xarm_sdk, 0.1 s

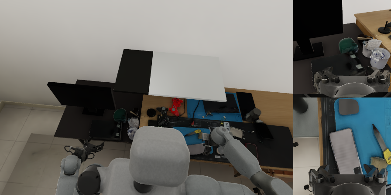R 333 -398 80, 7 4 -100, 100 -1 7, 89. L 291 335 138, 77 -20 -60, -25 -97 0, 89. Camera -105 -4 1311, 55 3 -83, 10 -100 3
right.set_servo_cartesian([332.6, -397.9, 79.6, 175.7, -2.1, 89.4])
right.set_gripper_position(850)
left.set_servo_cartesian([291.3, 335.4, 138.0, 179.7, -52.9, -14.4])
left.set_gripper_position(850)

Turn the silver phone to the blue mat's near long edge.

right.set_servo_cartesian([337.9, -390.1, 56.0, 179.3, 4.3, 100.0])
